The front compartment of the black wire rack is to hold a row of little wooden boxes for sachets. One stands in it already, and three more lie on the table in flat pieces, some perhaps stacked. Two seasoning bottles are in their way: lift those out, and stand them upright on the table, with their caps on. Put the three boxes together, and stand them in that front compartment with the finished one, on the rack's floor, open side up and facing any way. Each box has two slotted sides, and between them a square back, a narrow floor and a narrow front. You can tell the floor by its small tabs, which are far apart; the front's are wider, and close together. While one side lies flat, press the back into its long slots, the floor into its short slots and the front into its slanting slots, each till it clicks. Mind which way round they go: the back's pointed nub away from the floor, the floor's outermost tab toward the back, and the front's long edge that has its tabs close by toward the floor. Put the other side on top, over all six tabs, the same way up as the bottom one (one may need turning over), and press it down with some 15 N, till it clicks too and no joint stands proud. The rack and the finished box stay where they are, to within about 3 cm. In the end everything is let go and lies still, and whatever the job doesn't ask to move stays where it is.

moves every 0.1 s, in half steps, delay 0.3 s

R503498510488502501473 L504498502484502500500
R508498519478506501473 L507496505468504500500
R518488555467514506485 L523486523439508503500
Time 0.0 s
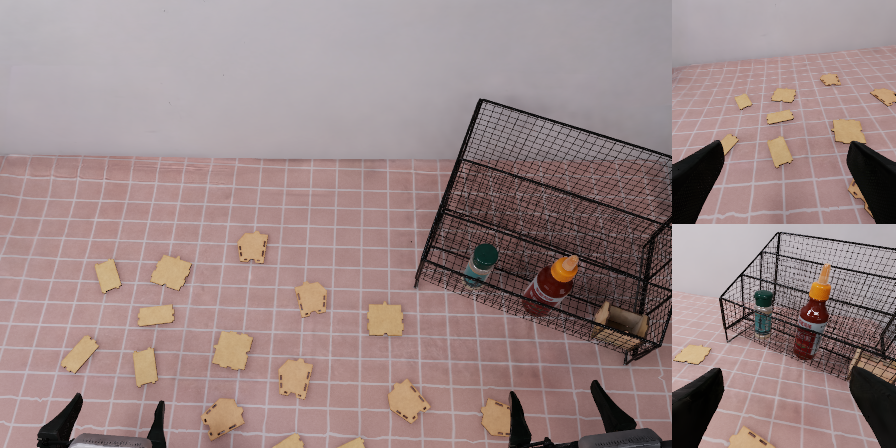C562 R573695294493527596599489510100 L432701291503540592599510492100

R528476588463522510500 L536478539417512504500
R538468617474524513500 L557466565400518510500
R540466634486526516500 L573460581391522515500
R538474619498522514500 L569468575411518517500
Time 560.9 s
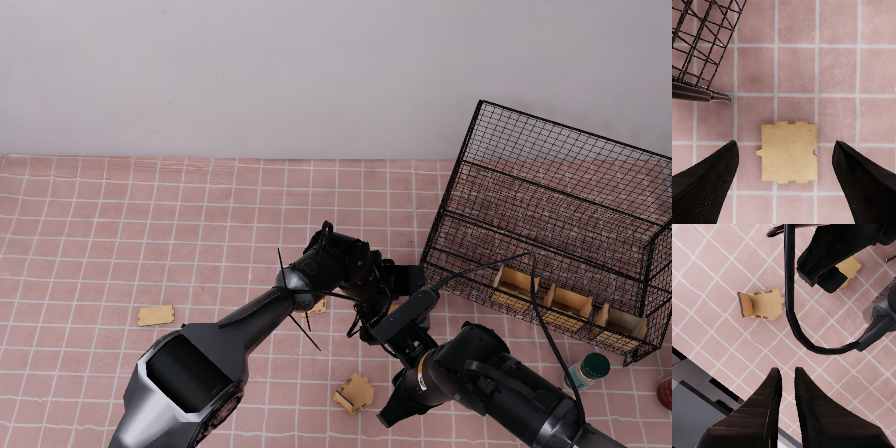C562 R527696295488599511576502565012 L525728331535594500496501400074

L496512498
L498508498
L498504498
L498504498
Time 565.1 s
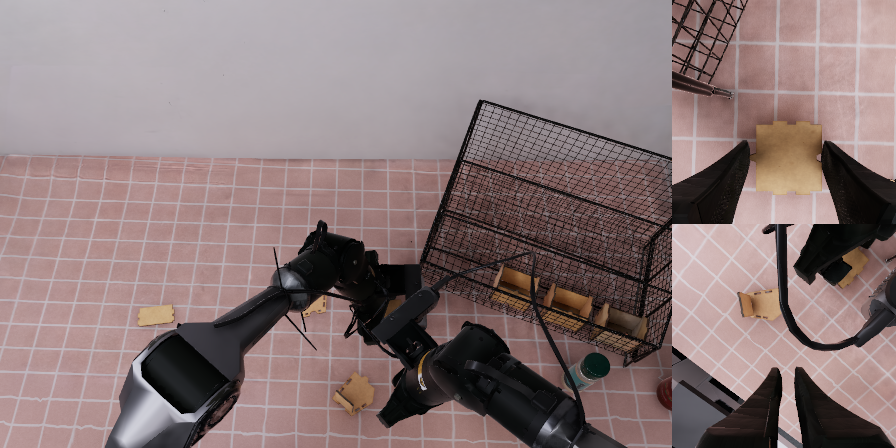C562 R527696295488599511576502564012 L524727331536593499498500400057

R565398597521540527500 L493494495511514507490
R569396599523538525500 L483486490524526515490
R569396599523534523500 L468474480543550527490
R569396599526532521500 L459468471558570537490
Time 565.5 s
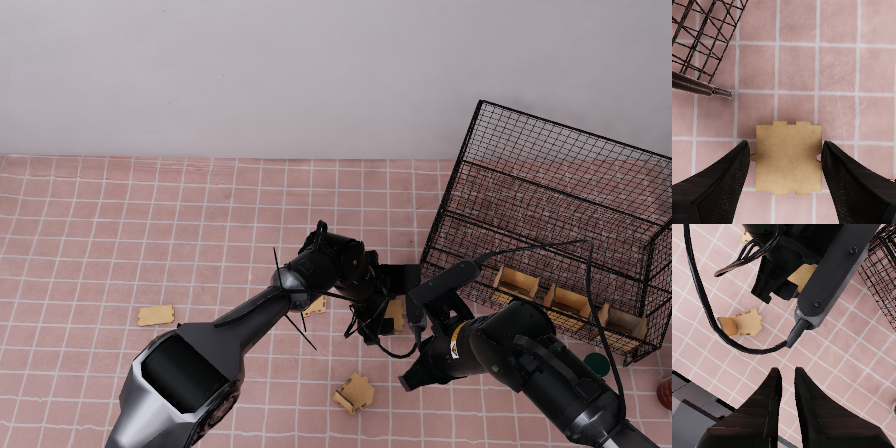C562 R536685307480596522587507548012 L523727331536593500497501400057

R546412582520520517500 L455462470565582542490
R524434569514508514500 L455458474569588543490
R464482528499484508508 L455458476567590544490
R418516496489468507508 L456458479565592544490
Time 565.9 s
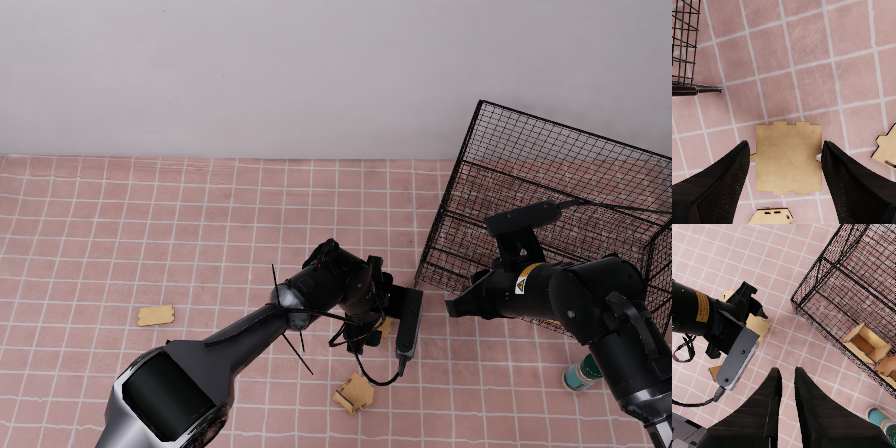C562 R547668323474588540594513532012 L517721326522596515463522410057

R379540469481454504505 L456458479561592546490
R360548459479448504500 L458458477559594547490
R354550456480446502500 L461456475559594547490
R354550454480446502500 L463456473559596547490
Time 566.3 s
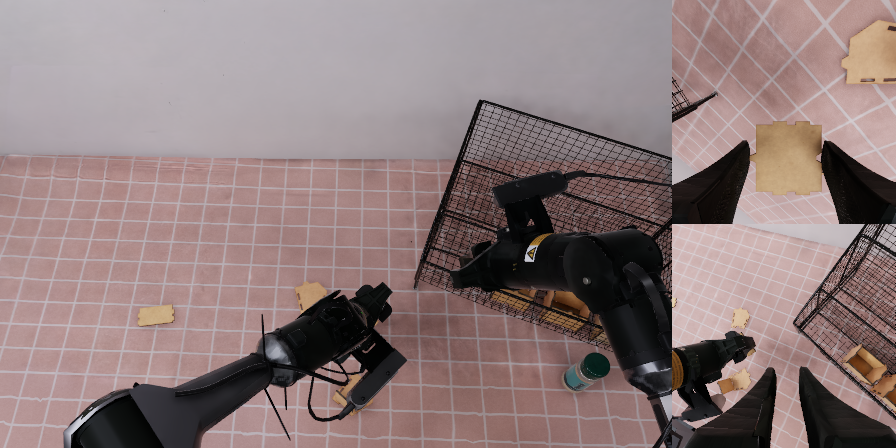C562 R539668325466588533589518542019 L509713322513591540420533450057

R352550454480448502500 L463454471559596547490
R353550452482450502500 L463454469558598549490
R376542459486460502500 L464454467558596549490
R401534466490468503500 L464454463560594550490
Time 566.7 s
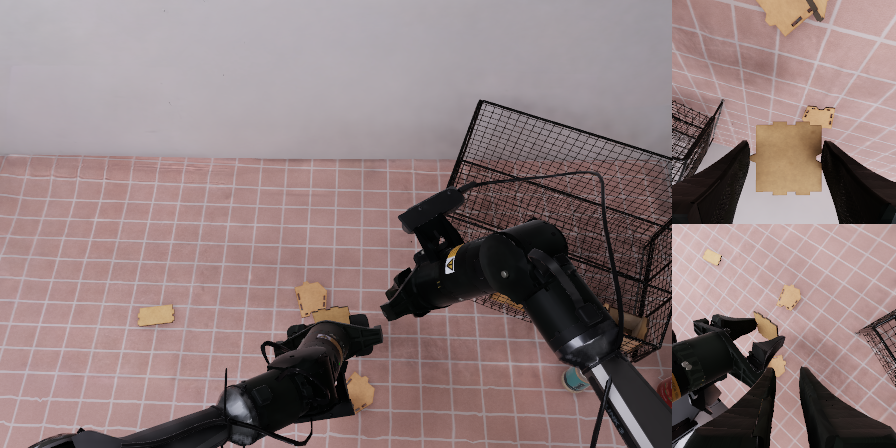C562 R516676317459590511573525564019 L501704317517579559402516506057

R440518481496480503500 L472464466551580542490
R469508492498490502500 L479472471542566535490
R484502498 L492488481525540523490
R490500501 L497500488512522514490
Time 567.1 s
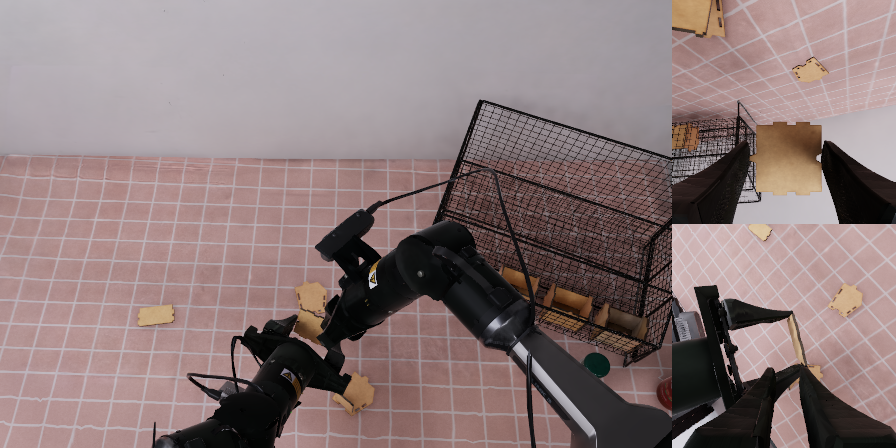C562 R499682311457590497559530575019 L494695313531564570416483552057

R492502499 L501508492503510506490
R492502499 L501510494501506506490
R494502499 L502510496500506504490
R494502499 L502510496500506504490
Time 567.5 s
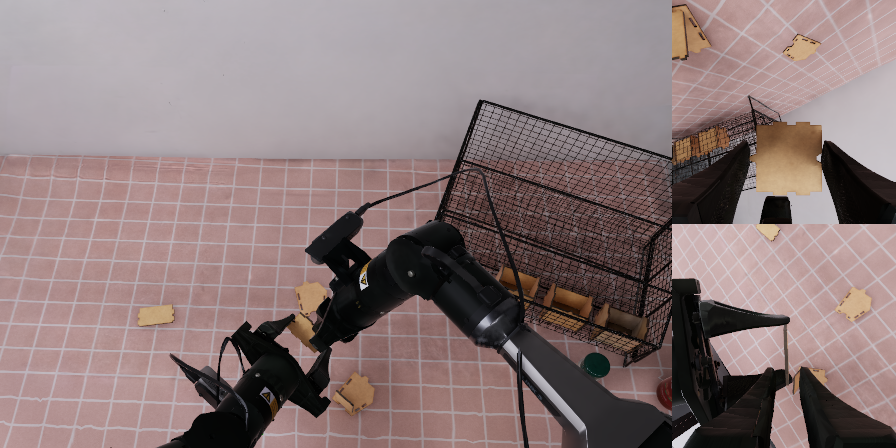C562 R499682311457590497558531575019 L493693311538559571427472562057

R496500498 L502508496500506504490
L500508498
L500504500
hold
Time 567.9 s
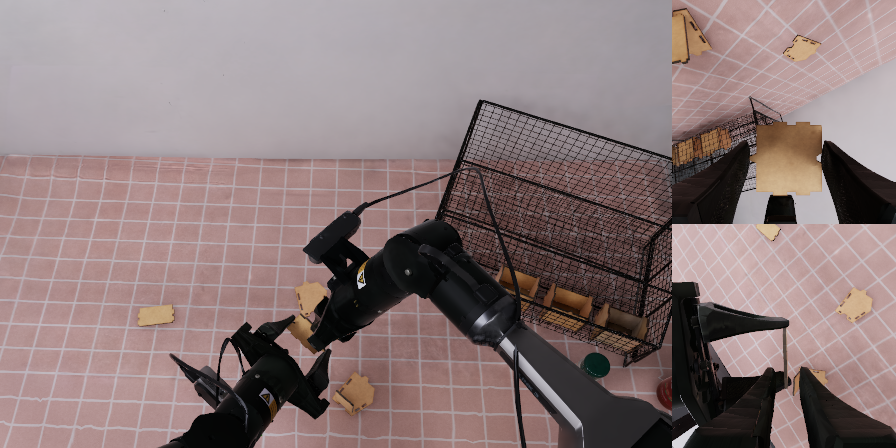C562 R498683311457590496558531575019 L493693310538559571428471563057

hold
hold
R496508502
R490518503500500498500
